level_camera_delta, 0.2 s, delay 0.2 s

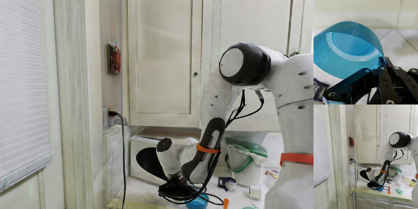R 138 523 771, 32 87 37, -92 20 33, 5. Camera 568, 0 11 99, 100 -1 0

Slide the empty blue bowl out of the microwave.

R532495499501500498495
